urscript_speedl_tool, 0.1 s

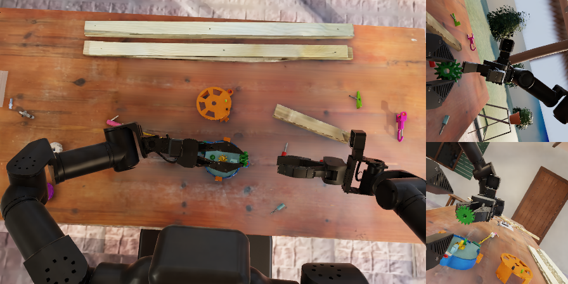R 190 981 161, -99 9 13, 14 87 48, 59. L 73 992 180, 99 12 -10, -12 25 -96, 28. Camera 1122, 0 97 23, 100 0 0

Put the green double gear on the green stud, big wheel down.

speedl(in_tool([0.002, 0.028, -0.038, -0.50, -0.86, -0.84]), a=5) # right
rq_move(113) # right
speedl(in_tool([-0.057, 0.000, -0.060, -0.34, -1.14, -0.32]), a=5) # left
rq_move(255) # left
